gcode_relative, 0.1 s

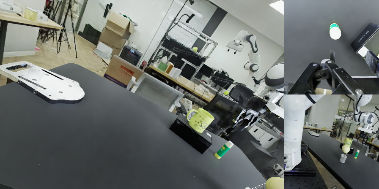R 711 13 189, -2 -2 -100, -40 91 -1, 55. Camera 12 474 343, 93 3 -36, 21 -85 48

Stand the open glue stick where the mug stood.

G91 G1 X-0.4 Y-3.8 Z-1.3 A-0.1 B-0.1 C-0.3 S56.2
